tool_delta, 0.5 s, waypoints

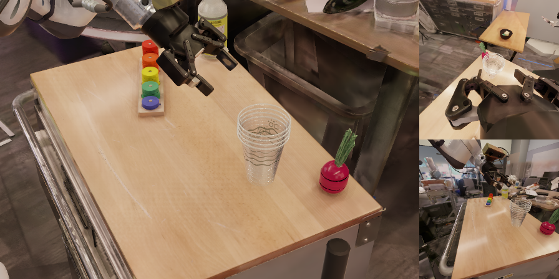R 22 626 917, 72 58 -38, -46 0 -89, 87. Camera 819, 0 64 77, 100 0 0

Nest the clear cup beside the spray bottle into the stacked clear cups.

R500501502500500500500
